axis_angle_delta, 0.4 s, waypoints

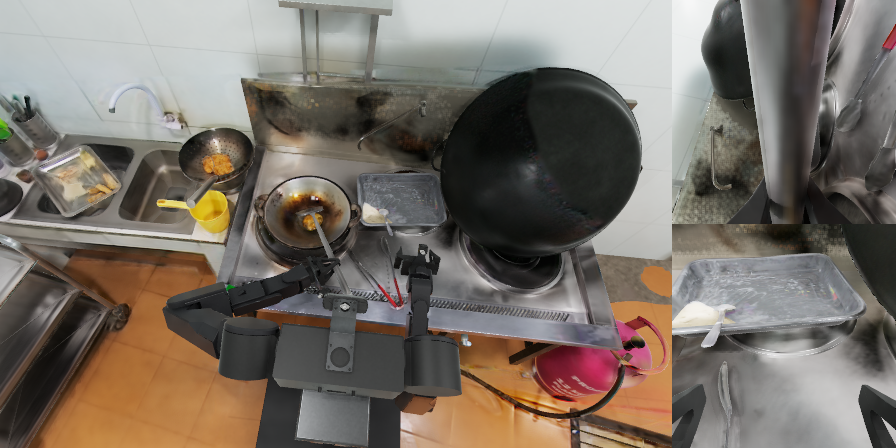R 445 -234 158, 93 -1 -36, -1 -100 0, 99. L 360 34 184, 55 -83 -5, -25 -10 -96, 16. Camera -170 11 1309, 52 3 -86, 10 -100 2

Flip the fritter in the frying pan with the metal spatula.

right position: 0.0 0.0 0.0
left position: 0.1 0.9 -3.5; rotation: 0.55 -0.83 0.12 4.1; gripper: 0.0
